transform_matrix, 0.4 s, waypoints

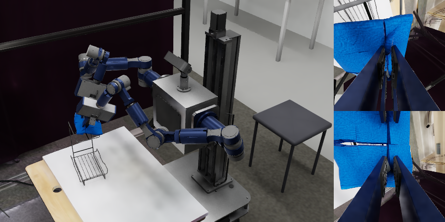R 478 -227 316, 49 5 -87, 84 -28 45, 9. L 500 -157 317, 26 -52 -81, 84 -29 46, 8. Base. Head 0 48. Camera 983 1292 1402, -45 -69 -56, -84 54 0
right matrix: 0.224 0.844 0.486 0.478 0.957 -0.285 0.053 -0.227 0.183 0.454 -0.872 0.316; gripper: 0.009
left matrix: 0.472 0.841 0.263 0.500 0.802 -0.287 -0.523 -0.157 -0.365 0.458 -0.811 0.317; gripper: 0.008
base: 0.000 0.000 0.000
head: 0.000 0.838

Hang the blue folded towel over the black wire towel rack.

right matrix: 0.227 0.842 0.489 0.508 0.956 -0.288 0.052 -0.232 0.184 0.456 -0.871 0.295; gripper: 0.024
left matrix: 0.475 0.836 0.275 0.532 0.803 -0.284 -0.524 -0.159 -0.360 0.469 -0.806 0.300; gripper: 0.024
head: 0.000 0.835
